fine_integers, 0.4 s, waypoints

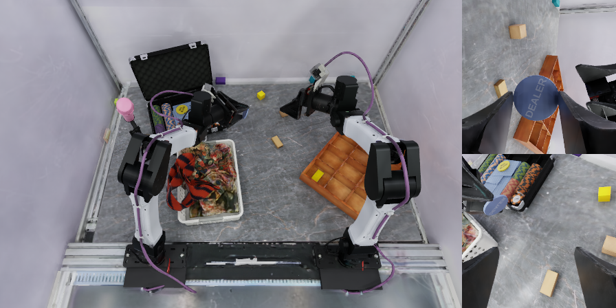R 476 -141 196, 55 80 -24, 71 -60 -37, 81. L 476 24 155, 67 -65 -34, 9 -39 92, 48. Camera -155 38 960, 49 3 -87, 1 -100 -2
47601,-14082,19591,-19198,-5719,-12269,8104,47586,2436,15513,19002,5638,6787,4776

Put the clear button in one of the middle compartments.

39858,-8453,23542,-14382,-10458,-13744,8016,41455,-2148,22712,15596,4376,4247,3682
